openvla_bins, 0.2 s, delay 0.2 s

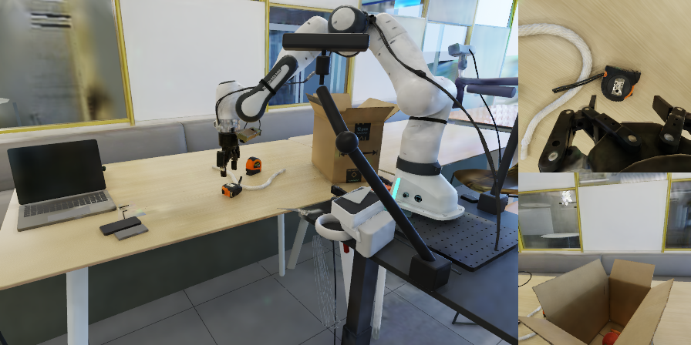R -117 4 1249, 0 95 32, -36 30 -88, 84. Camera 496, 0 -95 -33

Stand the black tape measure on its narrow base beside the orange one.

127 145 134 128 128 128 255
